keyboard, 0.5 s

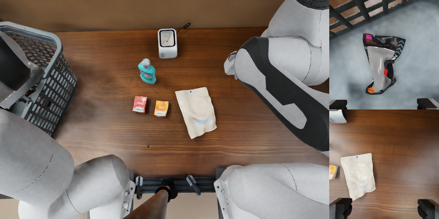R 267 576 304, 0 100 -3, 100 1 3, 78. L -556 775 334, 8 99 -7, 63 0 78, 74. Camera 896, -1 95 32, 100 1 0

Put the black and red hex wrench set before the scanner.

L> a9 f32 w5 i2 q6 j3 x1
